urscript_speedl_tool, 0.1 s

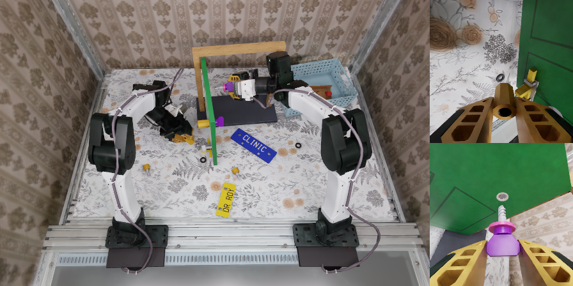R 35 728 638, -90 33 28, -8 -77 64, 33. L -128 857 511, 56 82 -15, 83 -55 6, 24. Camera 950, -3 87 49, 100 3 0

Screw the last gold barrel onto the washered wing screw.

speedl(in_tool([0.000, 0.000, 0.000, 0.00, 0.00, 0.00]), a=5) # right
rq_move(255) # right
speedl(in_tool([-0.025, 0.070, -0.016, -0.51, -0.12, -0.44]), a=5) # left
rq_move(254) # left
